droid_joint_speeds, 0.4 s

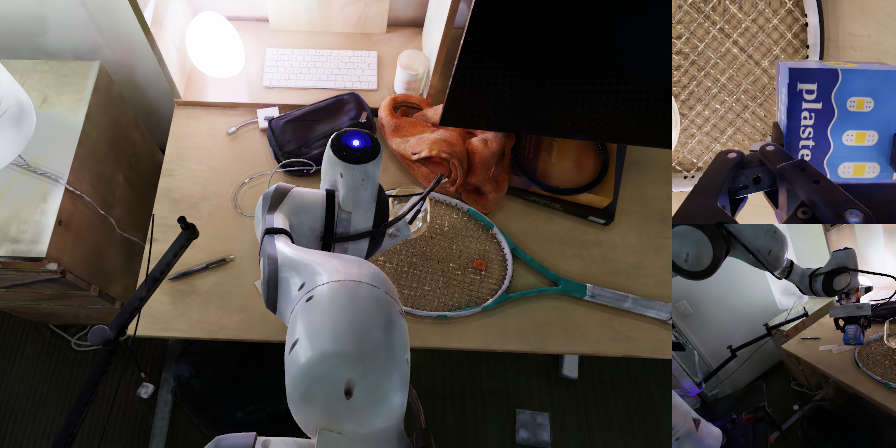R joints 8 46 10 -89 -5 133 -35, 661 212 67, -5 5 -100, -79 61 7, 68. Camera 337 71 967, 36 16 -92, 40 -92 0

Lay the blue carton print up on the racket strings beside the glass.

[-0.46, 0.01, 0.11, 0.05, -0.22, -0.17, -1.29, 0.69]
